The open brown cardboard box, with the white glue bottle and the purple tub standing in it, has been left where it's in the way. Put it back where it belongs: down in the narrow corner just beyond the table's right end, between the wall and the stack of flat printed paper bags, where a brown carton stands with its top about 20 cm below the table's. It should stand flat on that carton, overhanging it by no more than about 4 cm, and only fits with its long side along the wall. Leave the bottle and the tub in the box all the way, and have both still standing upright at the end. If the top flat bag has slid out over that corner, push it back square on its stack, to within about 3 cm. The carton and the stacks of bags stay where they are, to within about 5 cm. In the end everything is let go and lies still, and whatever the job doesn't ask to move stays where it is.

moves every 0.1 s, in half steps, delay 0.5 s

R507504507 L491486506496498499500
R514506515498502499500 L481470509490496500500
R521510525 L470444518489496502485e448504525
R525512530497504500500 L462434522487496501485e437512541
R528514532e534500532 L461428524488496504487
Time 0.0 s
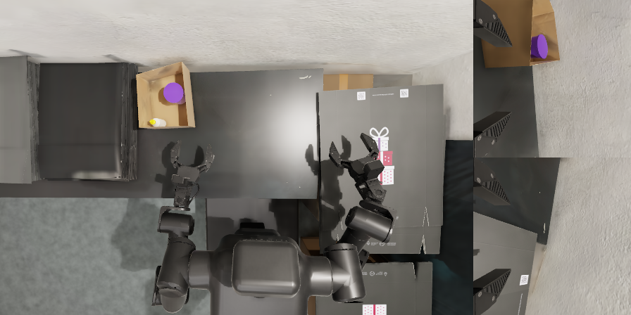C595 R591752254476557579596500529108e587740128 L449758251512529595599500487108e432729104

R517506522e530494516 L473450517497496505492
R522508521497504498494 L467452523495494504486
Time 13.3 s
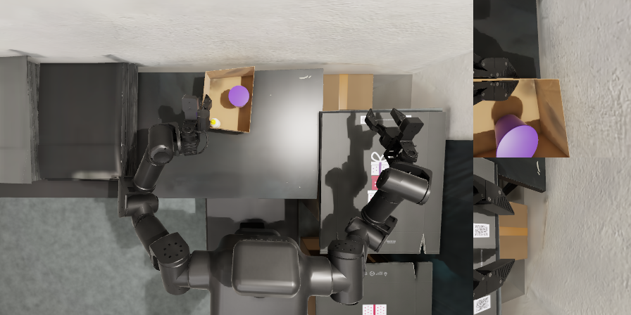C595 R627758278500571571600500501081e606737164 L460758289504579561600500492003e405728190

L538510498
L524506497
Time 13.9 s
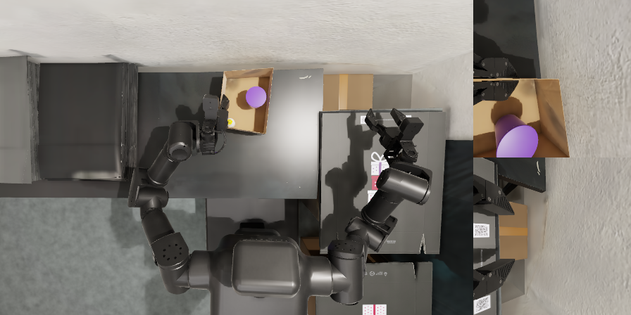C595 R627758278500571571600500501081e606737164 L476759289506579561599500490003e413730195

L512510501e494494501
L510508500
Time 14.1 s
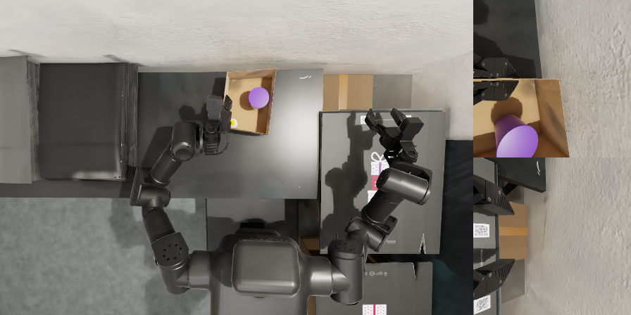C595 R627758278500571571600500501081e606737164 L478759289506579561599500489003e415731196

L506510499
L503512500
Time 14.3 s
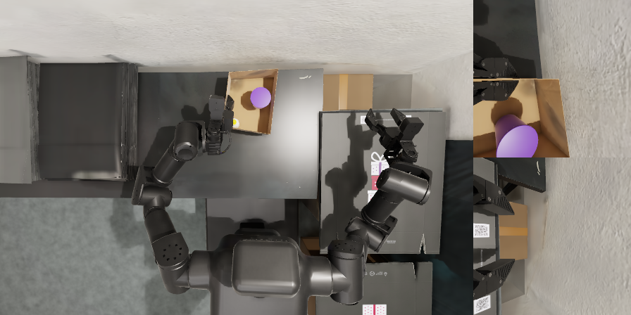C595 R627758278500571571600500501081e606737164 L480760289506579561599500489003e416731196

L504516498
L502518497
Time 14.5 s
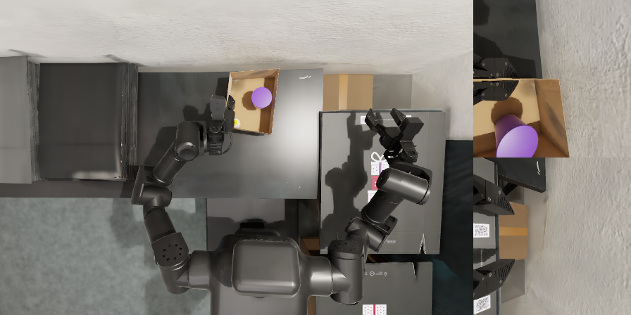C595 R627758278500571571600500501081e606737164 L481760289506579561599500490003e416731196

L502512497
L502506497
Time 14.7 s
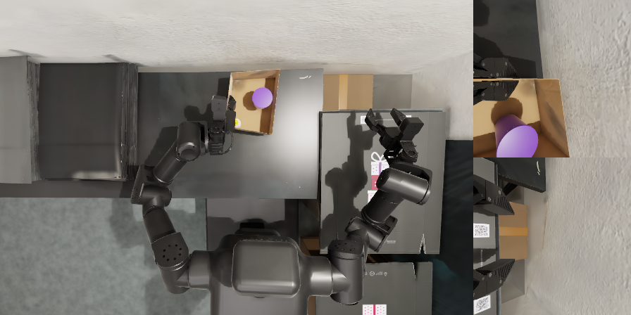C595 R627758278500571571600500501081e606737164 L482761289506579561599500489003e416730197

L502506497
L502506497
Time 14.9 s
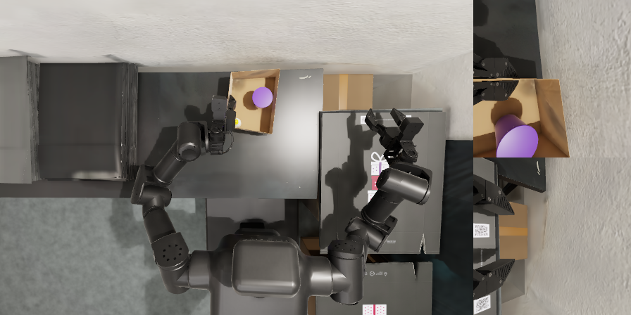C595 R627758278500571571600500501081e606737164 L482762289506579561599500489003e416731196

L502506497
L502506497
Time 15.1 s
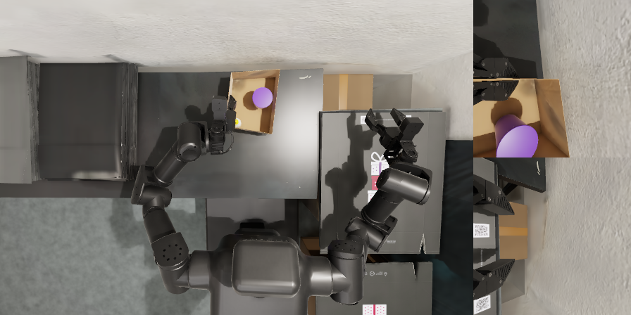C595 R627758278500571571600500501081e606737164 L482763289506579561599500489003e416731196

L502506497
L502506497
R489492502504496501500 L502506497500502500528
R477484505508492499500 L502504497500502500528
R456472503507484497495 L499496494500500500523
R441464500505478496495 L496486495500500500510
R446462501505478493500 L498484496
R442464498503476495495 L497466490
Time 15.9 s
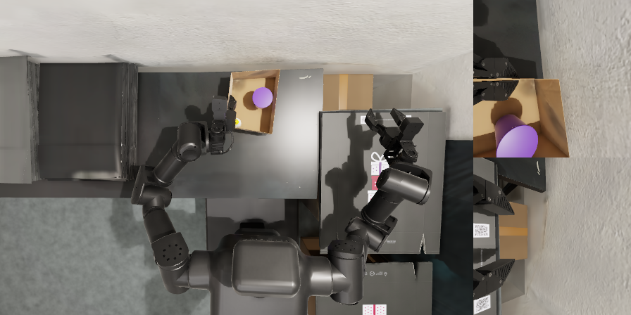C595 R627758278499570571600500501081e606737163 L482763289507579562599500489005e416731196

R434462500503472495500 L497444483
R441468500503476495495 L496428482e476470517
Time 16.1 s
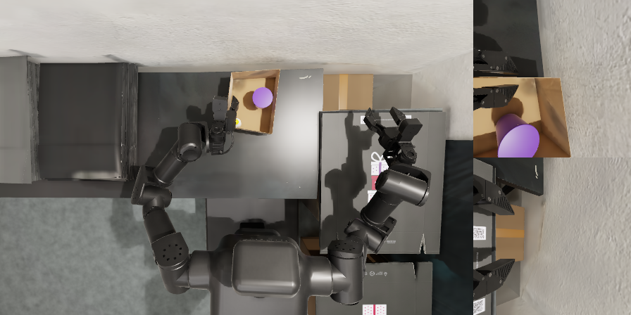C595 R624756279497568573600499505080e606737162 L482763289507579561599500489023e416731196

R450480498502480497500 L496426482e468460521
R456486496501484498500 L496432485
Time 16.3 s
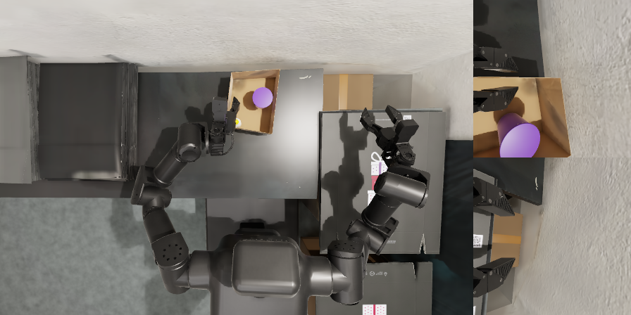C595 R618752279492567574599498512077e608736162 L482762288507579561599500489028e415731196

R449488496501482498500 L479440485
R437490495500478497500e523482499 L459446485e442448498
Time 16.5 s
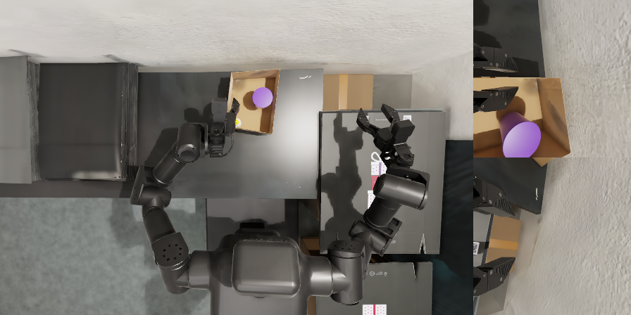C595 R612748279486566574598496521075e610735161 L482759286507580560599500489028e415730196

R456494496500484497500e521484498 L465462494e445446498
R460496494501484496494 L460482501
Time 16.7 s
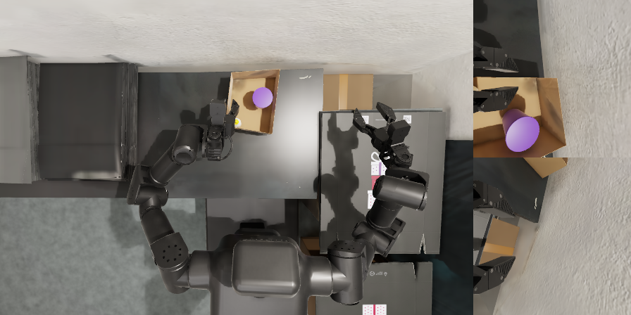C595 R607745279482565573596495529072e612733161 L482752283507580560599499489028e413727198

R441500493500480497494 L447496499
R428502491497476498493 L430498502
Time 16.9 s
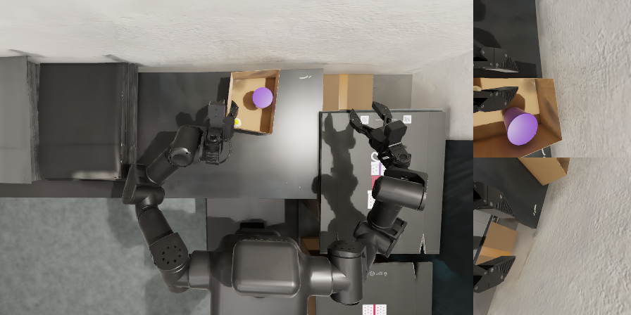C595 R602743279478565573594494534071e613732161 L481746281507579560599500489028e409724199

R428500491498476496500 L433498501e441448463
R429498489498476496495 L432500498e442442461
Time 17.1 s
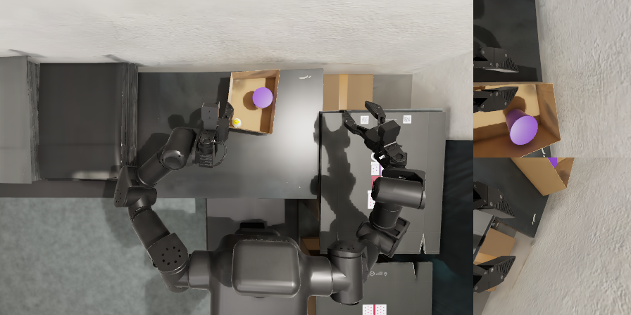C595 R596742279473565571591494541071e615731162 L477741280507579561599499489028e404720199

R429500486495476497500 L430496502
R430498487495476494500 L433498501
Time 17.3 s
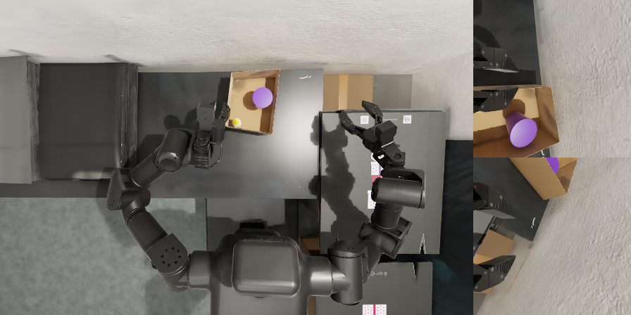C595 R592742278470565569589493546069e616730162 L473740280507579561599500489028e400716197

R429498486495476494500 L430498502
R430498485495476494495 L456500500
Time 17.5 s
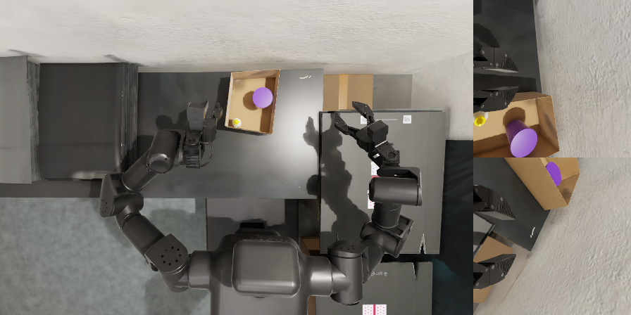C595 R585742277465566566585493553065e617729163 L466740280507579561599499489028e395712193

R431500483493476493495e518468544 L484500501
R431500483493478493494e515464552
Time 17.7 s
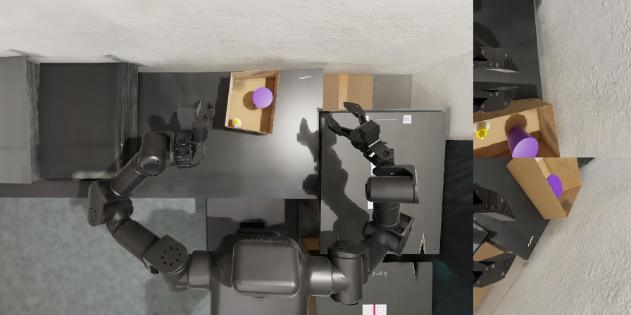C595 R578742276460567562580493560062e619727165 L459740280507579561599499489028e389707189

R437498485493480490500
R437498482493478490495
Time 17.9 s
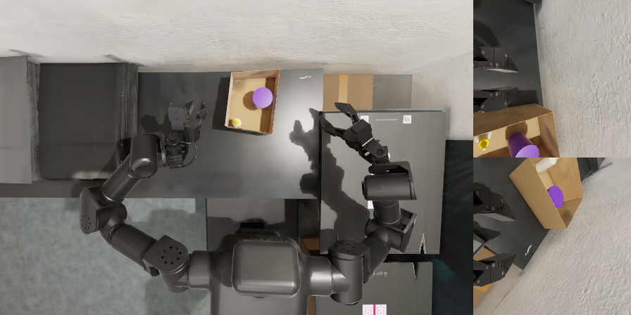C595 R571742275456569557575492566061e620725168 L452740280508579561599499488028e385703185

R434496482493476490500
R435500481491478489495
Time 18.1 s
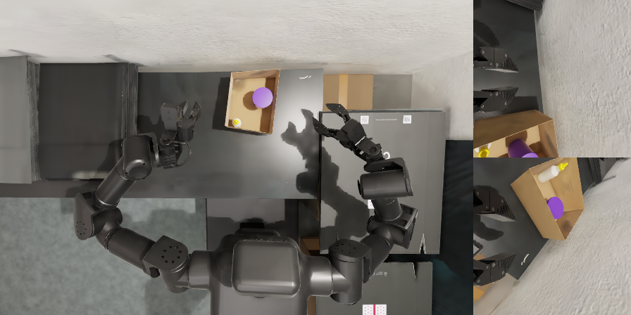C595 R563742273453572552568493573059e621723173 L449740280507579561599500489028e383701183

R435498481491478489500
R432498479491478489500
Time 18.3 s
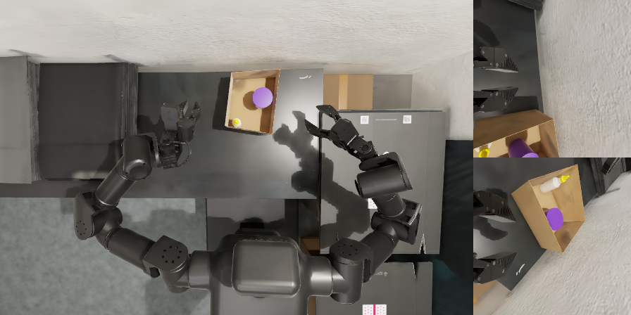C595 R556743271451574546563493578056e622720178 L449740280507579561599500489028e383701183

R435498478492478487500
R444496482492480484495
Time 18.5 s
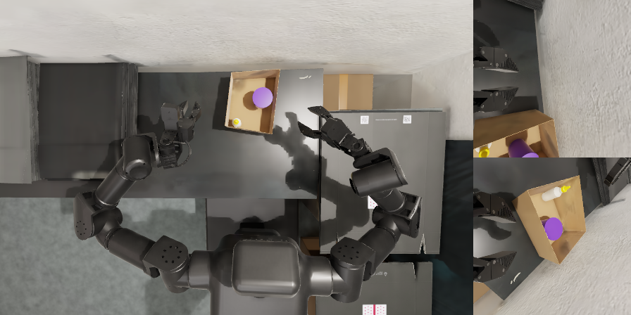C595 R550742269450577540556493583053e621717184 L449740280507579561599500489028e383701183

R444496482493480483495
R447496485494482484494
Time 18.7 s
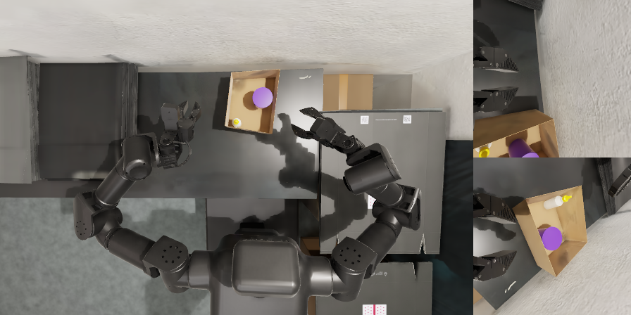C595 R543743267451581533549494587051e620714191 L449740280507579561599500489028e383701183

R456496486495484487500
R465498487496486488500
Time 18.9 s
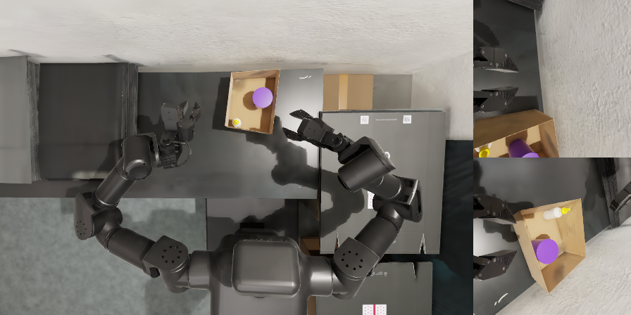C595 R535743264451583526542496591050e618709198 L449740280507579561599500489028e383701183

R482500494499492492500
R485500494497494493500
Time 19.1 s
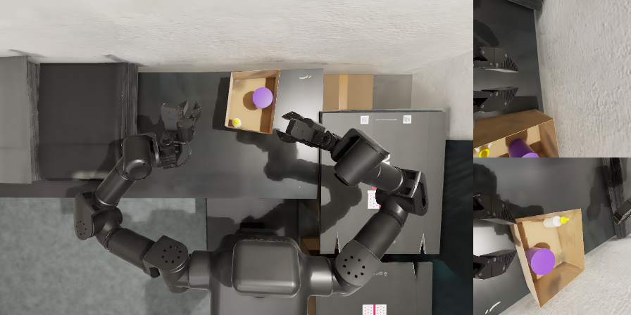C595 R529743261454587519535497594047e616702206 L449740280507579561599500489028e383701183

R483502493497494493500e486466520
R483500493497494493500e484466518
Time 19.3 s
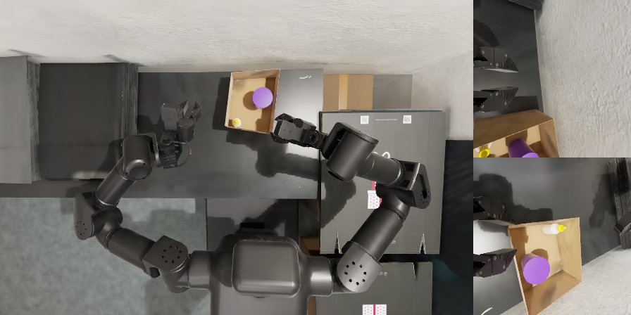C595 R524743259457589515529498596044e612696212 L449740280507579561599500489028e383701183

R488500496499496494500
R488500496498496496500
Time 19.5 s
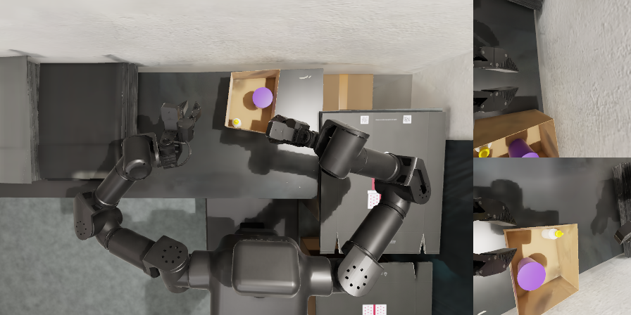C595 R521743258460591512524498597043e609692216 L449740280507579561599500489028e383701183

R489502492498496496500e490470510
R489502495498496496500e492464511
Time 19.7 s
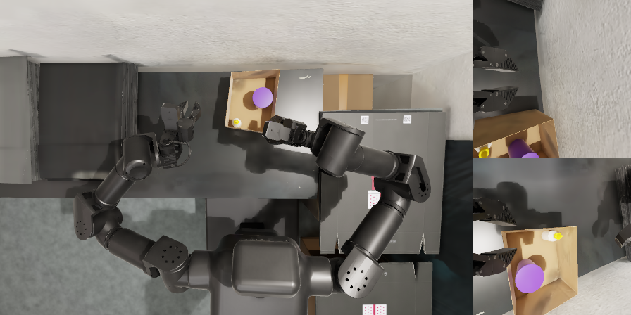C595 R519743257462592510522499597043e608690218 L449740280507579561599500489028e383701183

R493500500499496494500
R496500499
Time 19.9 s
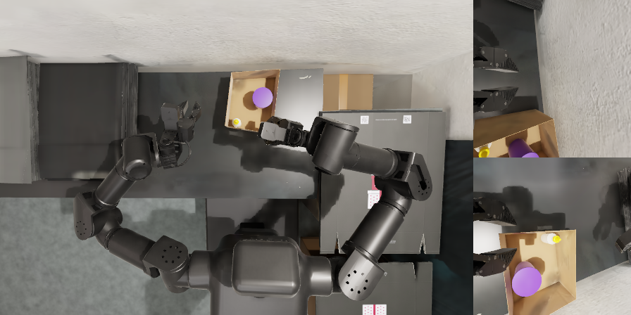C595 R517743257463593509520499598043e606687220 L449740280507579561599500489028e383701183

hold
hold
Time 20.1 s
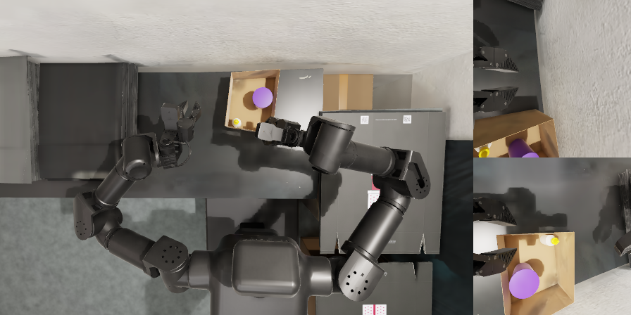C595 R515743256464593507519500598043e604685221 L449740280507579561599500489028e383701183

hold
hold
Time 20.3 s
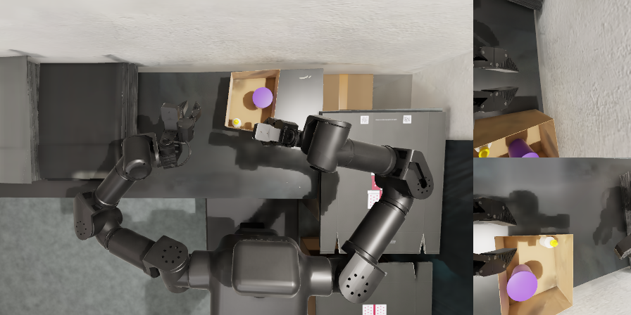C595 R514743256465594506518500598043e604682222 L449740280507579561599500489028e383701183

hold
hold
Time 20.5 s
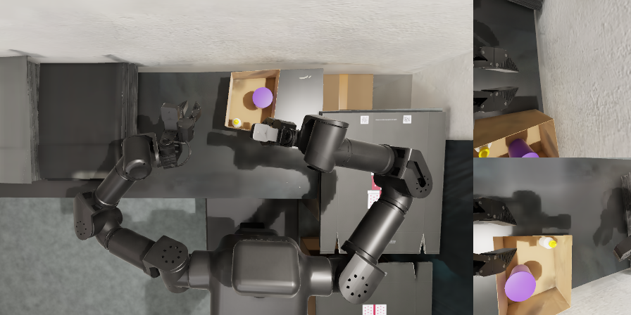C595 R514742256466594506517500599043e603682222 L449740280507579561599500489028e383701183

R497508500
R493514500
R483532500
R476544503e491496506
R473554500e488492506
R478552507
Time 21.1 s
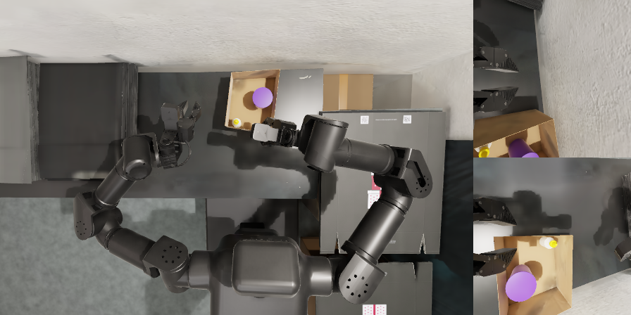C595 R514743256466594506517500599043e602682222 L449740280507579561599500489028e383701183

R478548504
R477544501
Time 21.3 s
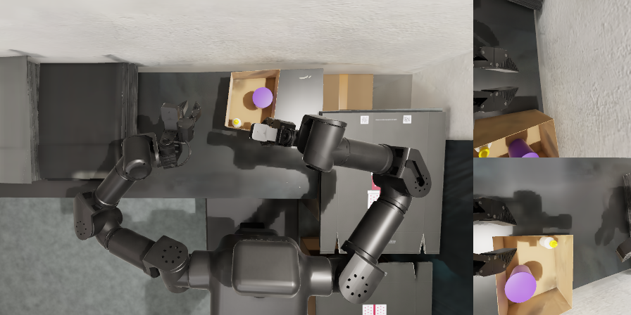C595 R513744256466594506517500599043e602682223 L449740280507579561599500489028e383701183

R483536500e489500505
R486528500e492492504
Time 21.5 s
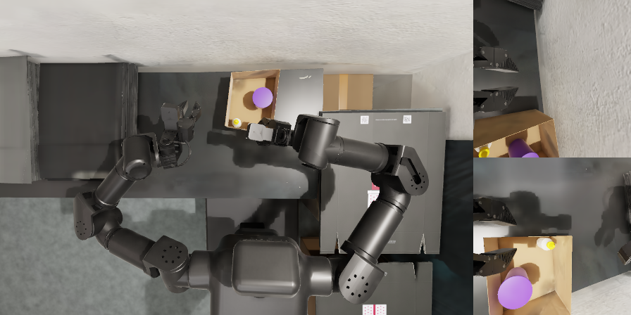C595 R510749256466594506517500599043e601683223 L449740280507579561599500489028e383701183

R493516503500500500479
R493510503500500500479
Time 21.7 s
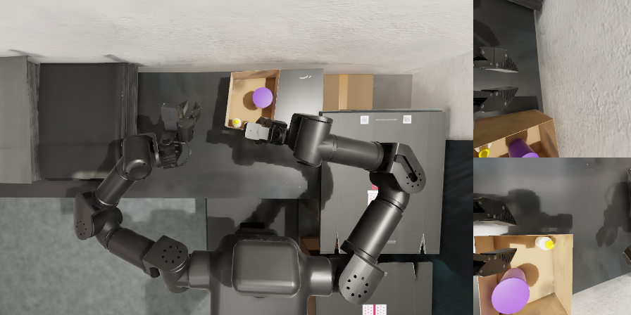C595 R508754257466594506517500599043e599683224 L449740280507579561599500489028e383701183

R496506502500500500475
R497504500500500500485
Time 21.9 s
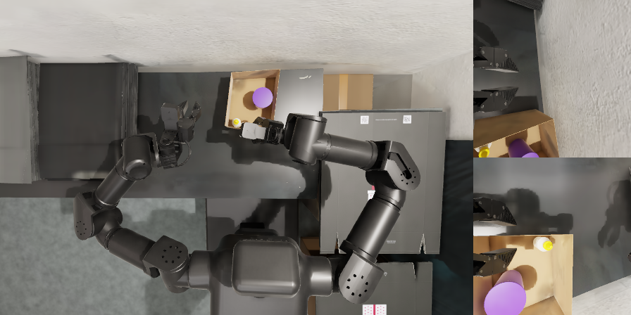C595 R506758257466594506517500599043e597684225 L449740280507579561599500489028e383701183

R498502499500500500487
R498502499500500500493e502486501
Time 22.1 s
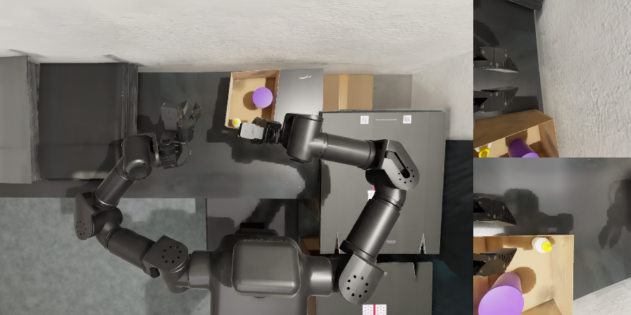C595 R505761257466594506517500599041e597684225 L449740280507579561599500489028e383701183

R498504499500500500495e502484501
hold
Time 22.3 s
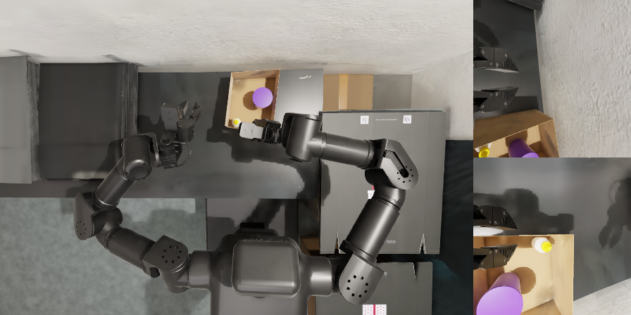C595 R505761257467594506517500599025e596684225 L449740280507579561599500489028e383701183

hold
hold
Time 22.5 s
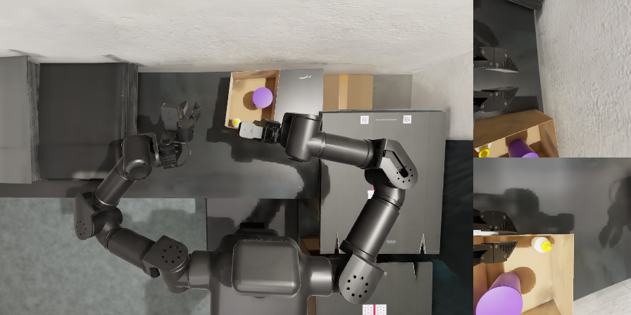C595 R504762257467594506517500599014e596684225 L449740280507579561599500489028e383701183

R500502500499500502495
hold
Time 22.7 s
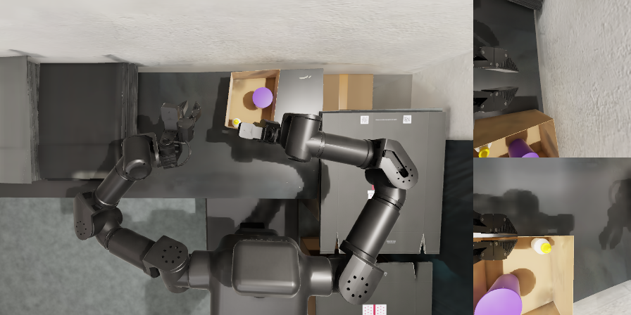C595 R504762257467594505517500599008e596683225 L449740280507579561599500489028e383701183

R500502500
R501504498
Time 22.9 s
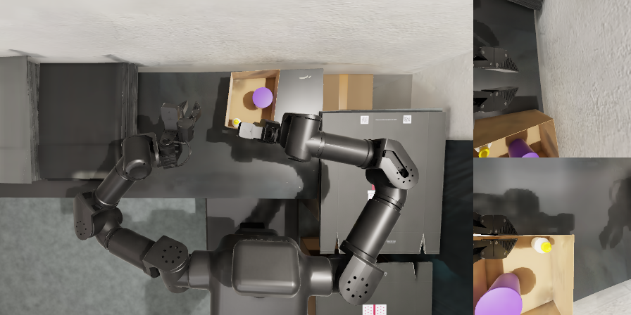C595 R504762257467594506517500599005e596682226 L449740280507579561599500489028e383701183

R501500498e502486501
R501494498e502482501
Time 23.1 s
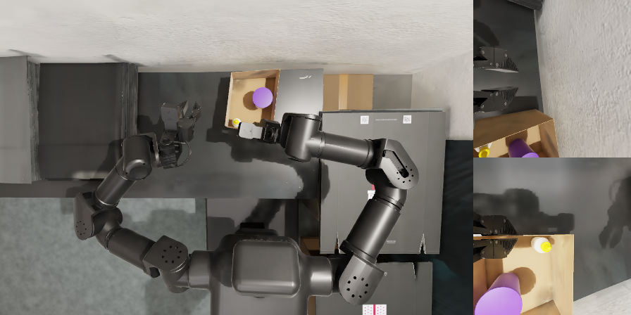C595 R504762257466594506517500599004e596682226 L449740280507579561599500489028e383701183

R500484500
R499474502
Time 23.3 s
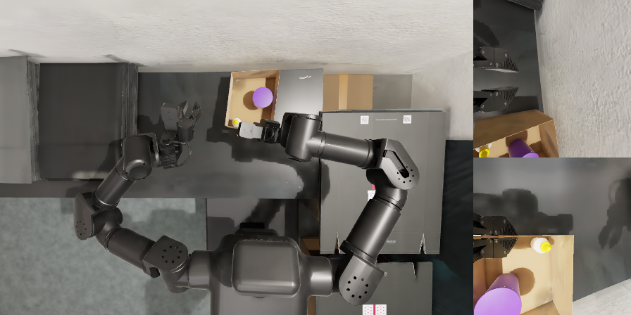C595 R504762257466594505517500599003e596682225 L449740280507579561599500489028e383701183

R498468503
R495464507
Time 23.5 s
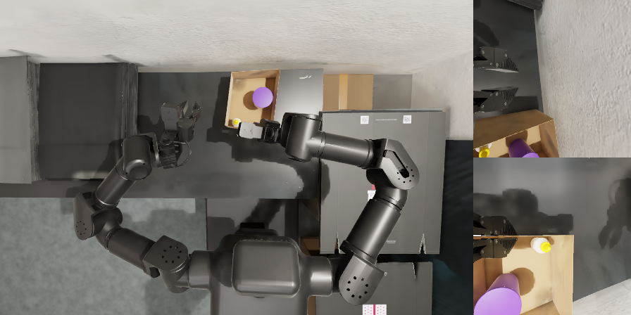C595 R504762257466594505517500599003e596682226 L449740280507579561599500489028e383701183

R495472507
R494478505
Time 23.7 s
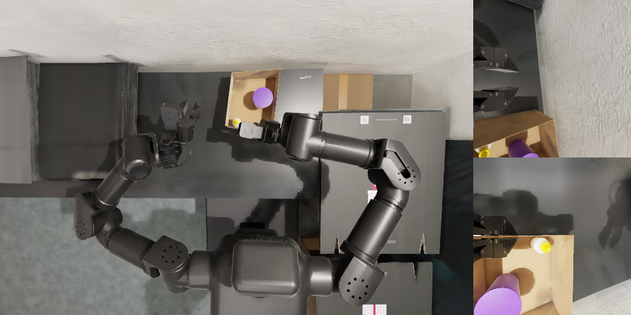C595 R504762257466594505517501599003e596680226 L449740280507579561599500489028e383701183

R495486504
R495488504
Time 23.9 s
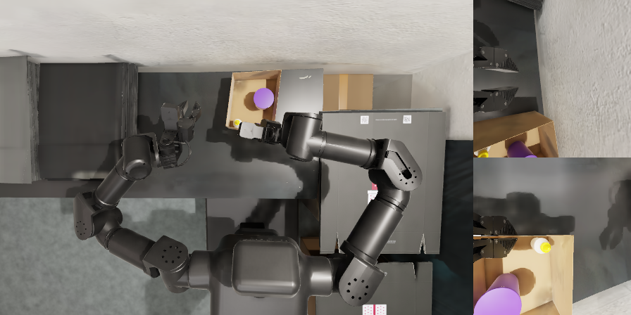C595 R505760256467594504517502599003e596679226 L449740280507579561599500489028e383701183

R495490504
R495492504
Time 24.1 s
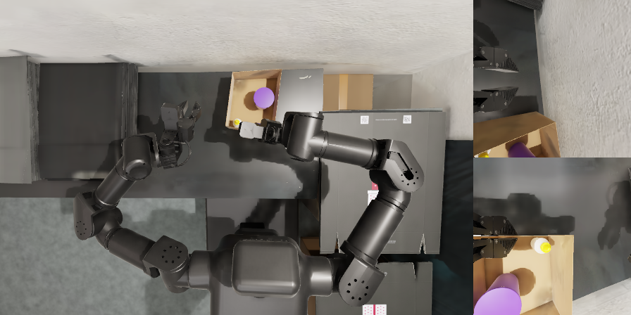C595 R505758257467594504517502599003e596678226 L449740280507579561599500489028e383701183

R495492504
R495492504
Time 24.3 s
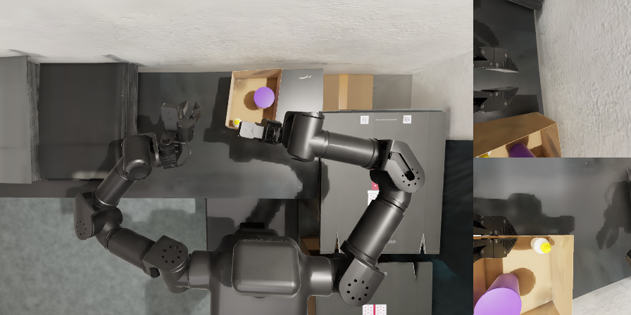C595 R505756257467594504517502599003e596677226 L449740280507579561599500489028e383701183

R495494504
R498496503
